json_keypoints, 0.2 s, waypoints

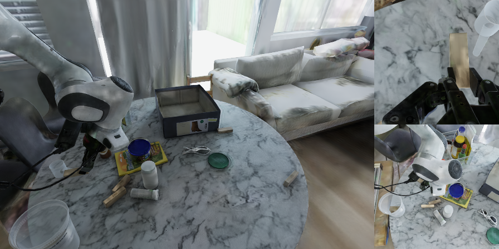R 393 26 76, -40 36 -84, 65 76 2, 25. Camera 237 -516 577, 66 47 -58, 58 -81 0
{"arm": {"points": [440.3, -17.3, 177.0, 378.4, 9.1, 75.2, 407.5, 43.2, 76.1]}}

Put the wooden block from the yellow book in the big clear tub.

{"arm": {"points": [386.7, -45.9, 260.1, 339.1, -25.5, 151.5, 350.4, -9.0, 151.5]}}
